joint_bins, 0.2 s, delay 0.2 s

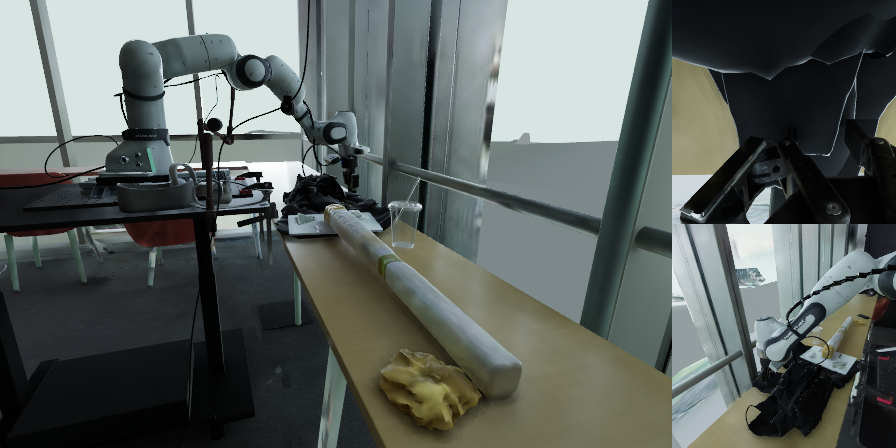R joints 16 77 -1 -57 -2 140 16, 748 198 50, 10 0 -99, -1 100 0, 45. Camera 258 -1316 372, 25 93 -28, 96 -26 0

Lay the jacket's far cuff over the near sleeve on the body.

128 127 128 126 128 129 128 0
